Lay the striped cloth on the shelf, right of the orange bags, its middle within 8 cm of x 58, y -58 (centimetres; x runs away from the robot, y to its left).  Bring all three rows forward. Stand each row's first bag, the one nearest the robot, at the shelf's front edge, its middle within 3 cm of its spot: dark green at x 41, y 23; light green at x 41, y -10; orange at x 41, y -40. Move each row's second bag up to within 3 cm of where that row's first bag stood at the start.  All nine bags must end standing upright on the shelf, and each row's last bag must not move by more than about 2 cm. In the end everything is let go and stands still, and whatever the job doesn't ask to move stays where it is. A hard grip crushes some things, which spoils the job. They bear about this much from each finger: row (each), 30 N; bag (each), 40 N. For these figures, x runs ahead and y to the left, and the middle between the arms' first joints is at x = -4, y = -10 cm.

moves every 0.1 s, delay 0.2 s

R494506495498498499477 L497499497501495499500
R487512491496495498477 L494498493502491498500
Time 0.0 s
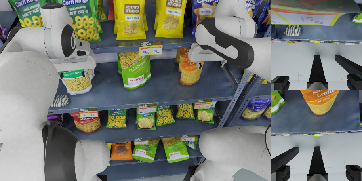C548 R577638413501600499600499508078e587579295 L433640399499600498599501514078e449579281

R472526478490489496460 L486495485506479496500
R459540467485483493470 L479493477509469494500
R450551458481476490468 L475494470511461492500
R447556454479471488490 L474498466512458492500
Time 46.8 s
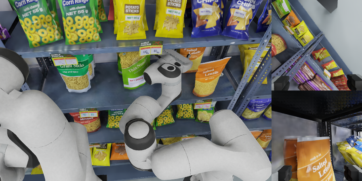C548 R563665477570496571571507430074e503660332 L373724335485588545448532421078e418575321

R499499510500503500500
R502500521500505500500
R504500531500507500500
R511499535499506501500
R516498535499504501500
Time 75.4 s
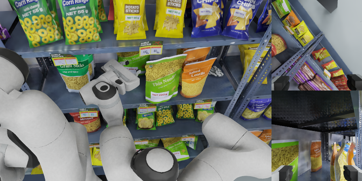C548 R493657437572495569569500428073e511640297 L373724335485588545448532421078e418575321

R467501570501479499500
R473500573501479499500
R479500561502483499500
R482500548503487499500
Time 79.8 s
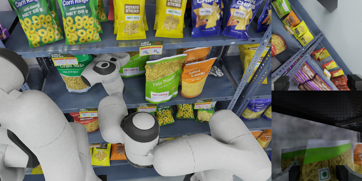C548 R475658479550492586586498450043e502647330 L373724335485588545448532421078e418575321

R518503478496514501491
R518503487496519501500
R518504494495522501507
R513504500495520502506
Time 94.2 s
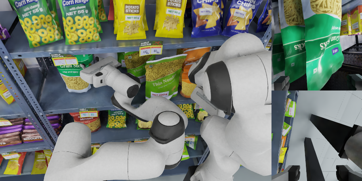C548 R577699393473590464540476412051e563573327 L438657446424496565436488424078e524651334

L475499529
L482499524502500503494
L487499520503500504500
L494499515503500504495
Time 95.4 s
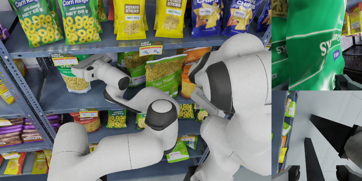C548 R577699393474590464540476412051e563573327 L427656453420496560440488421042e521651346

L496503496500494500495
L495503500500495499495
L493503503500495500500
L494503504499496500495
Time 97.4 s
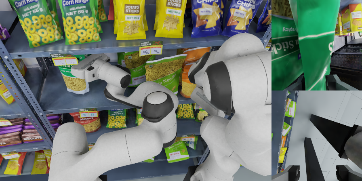C548 R577699393474590464540477412051e563573327 L424655450415496553448488415019e519645350

L502495500
L502496498
L501497497
L501498497
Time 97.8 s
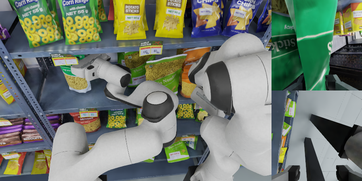C548 R577699393474589464540476412051e563573327 L425654451416496554447488416019e519645350

L501499497
L500500497
L500500497
L499500497
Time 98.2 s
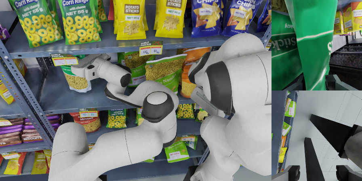C548 R577699393473589464540476412051e563573327 L425653451416495554447488416019e519645349

L499500497
L498500497
L499500497
L499500498
hold
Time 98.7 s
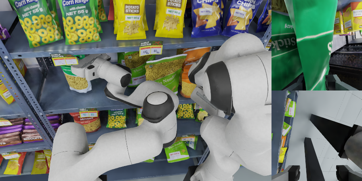C548 R577699393473589464540476412051e563573327 L425653451416495554447488416019e519645349

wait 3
L500501500501500500507
L500503500
L500505500501500500514
L500508500501500500514
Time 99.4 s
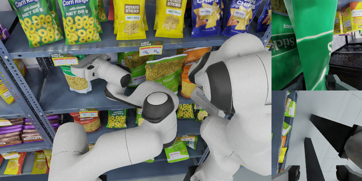C548 R577699393473589464540476412051e563573327 L425653451416495554447488416019e520645349

L503511499500501500527
L505515498500501499517
L512515491500503499527
L519516484500504499516
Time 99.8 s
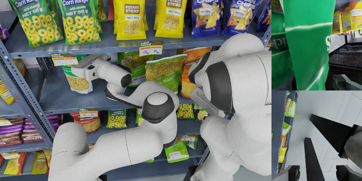C548 R577699393473589464540476412051e563573327 L425653450416494553448488416046e520645348

L526515478500506499517
L531514475500508499506
L530514476501513499506
L528513478501516498500e511539439
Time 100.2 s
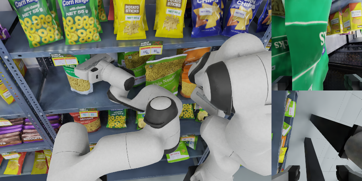C548 R577699393473589464540476412051e563573327 L431653447417494556445487417072e522645342

L518512482501516499500
L510508487502515500500
L502506494502510502500
L497505499502506501500
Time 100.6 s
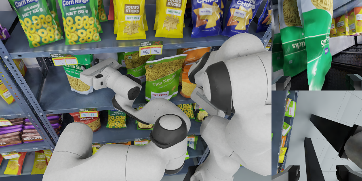C548 R577699393473589464540476412051e563573327 L441655440425497566434488426074e526649327

L495506503502503500500
L495508505502502498500
L496509506501502497500
L497509506501502497500
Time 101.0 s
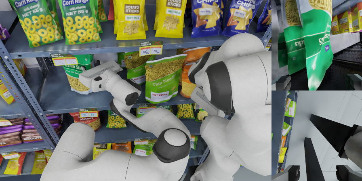C548 R577699393473589464540476412051e563573327 L442654438429494570431486429074e526656320

L497508505
L497505503
L497504502
L497503501
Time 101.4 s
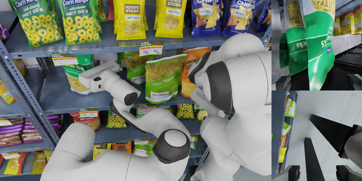C548 R577699393473589464540476412051e563573327 L442656439430495572429488430074e526657320

L498503501
hold
hold
hold
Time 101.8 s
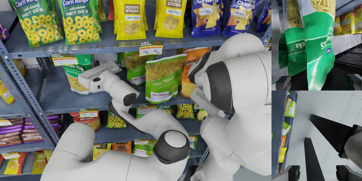C548 R577699393473589464540476412051e563573327 L441656439430494572429488430074e526659321

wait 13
L500500501500498500500
L500500503500496500500
L500500505500495500500
L496501509499494499495
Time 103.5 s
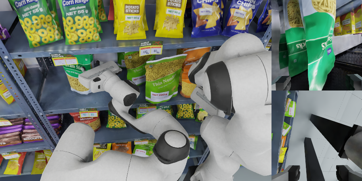C548 R577699393473589464540476412051e563573327 L441656439430494572429488430074e526660321

L492502512498494499495
L486502516497495500490
L482501518497496500500
L478499520497497501493
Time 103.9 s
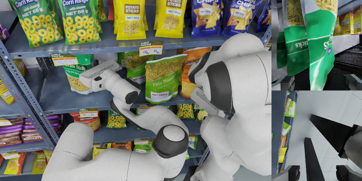C548 R577699393473589464540476412051e563573327 L440657441428494569432491427066e526658326

L477498521497499502500
L479498521497500503495
L482497519498500504500
L489496515498500505495
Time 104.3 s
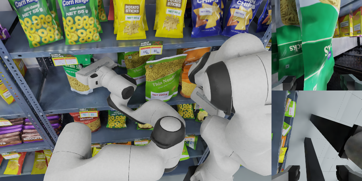C548 R577699393473589464540476412051e563573327 L434657446425496566434492425057e525657333

L494496512498500506500
L498497508498498506490
L500497505498496506500
L499497502498492506495
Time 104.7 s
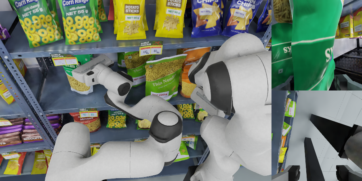C548 R577699393473589464540476412051e563573327 L430657449424497565435493424045e523656338

L498499501497489504495
L497501502496489503490e492459526
L497501503496490501493e492458525
L497501503496493498490
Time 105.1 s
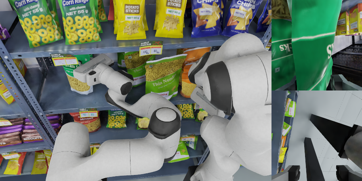C548 R577699393473589464540476412051e563573327 L430656448420492560441491420031e522655341

L497502503497496497490
L499502503497498498490
L501503502497499500490
L502503502497500501490
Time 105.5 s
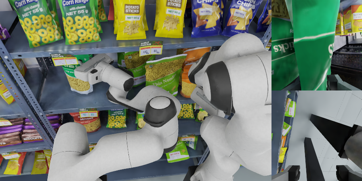C548 R577699393473589464540476412051e563573327 L429656449416494554446491416022e521647346

L502503501497500501495
L500502501498500500495
L499495500499500500495
L498487500500500500505e500494499
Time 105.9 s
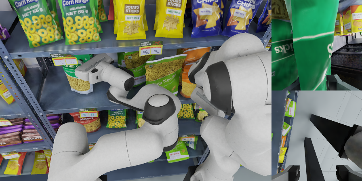C548 R577699393473589464540476412051e563573327 L429656449416494554447488416021e520645347

L498487500
L498488500
L499488500
L500489500
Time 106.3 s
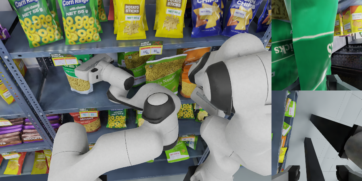C548 R577699393473589464540476412051e563573327 L429656449416495554447488416021e520644347

L500489500
L501489500
L501490500
L501492499
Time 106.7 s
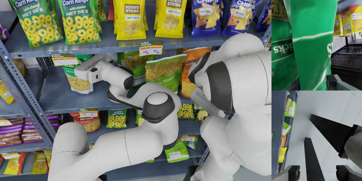C548 R577699393473589464540476412051e563573327 L429655449416496554447488416021e520643347

L502495499
L502498498
L503501498
L502502498
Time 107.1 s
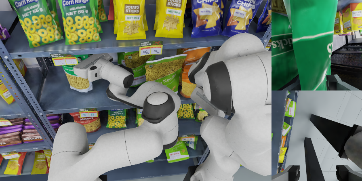C548 R577699393473589464540476412051e563573327 L428653450416495554447488416021e520643347

L501502498
L499502498
L498501498
L498501498
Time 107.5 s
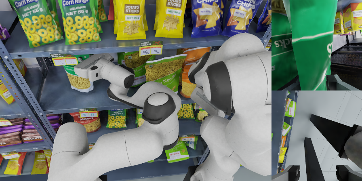C548 R577699393473589464540476412051e563573327 L429653450416495555446488416021e520643347

L498500499
L498500499
hold
hold
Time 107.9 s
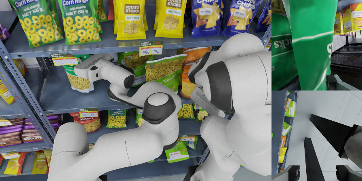C548 R577699393473589464540476412051e563573327 L429653449416495554447488416021e520643347

hold
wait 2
L498498499
L496497497
L488495491
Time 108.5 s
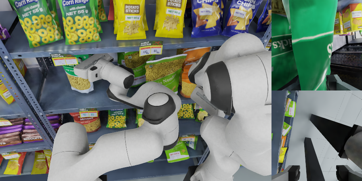C548 R577699393473589464540476412051e563573327 L429653449416495554447488416021e520643347

L481492486501501500500
L471493477501502499500
L464494471
L459496465502503500500
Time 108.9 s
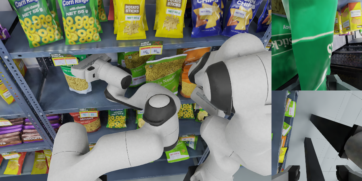C548 R577699393473589464540476412051e563573327 L425652447416496555446487417021e521645345

L456498462503503501500
L457498463503503502500
L459498465504503504500
L468500474504502504500
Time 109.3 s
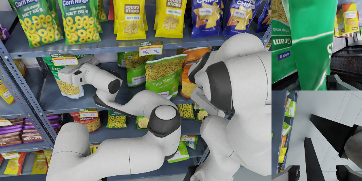C548 R577699393473589464540476412051e563573327 L413652438418499557444488418021e523653340

L477502482503501504500
L491506490501501505500
L501511493499500504500
L507512495499500503500
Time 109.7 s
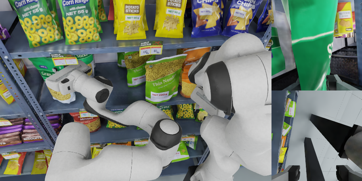C548 R577699393473589464540476412051e563573327 L403653430419497558442491419021e522667337

L510513495499499503500
L508512495
L505511496
L502509497499499501514
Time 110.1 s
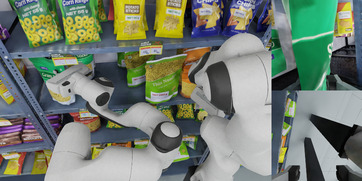C548 R577699393473589464540476412051e563573327 L405655428419495559442490419021e523668335

L500508498499499501509e498509497
L503507495499499501522e500507492
L506507491499499501514
L517506485499499501520
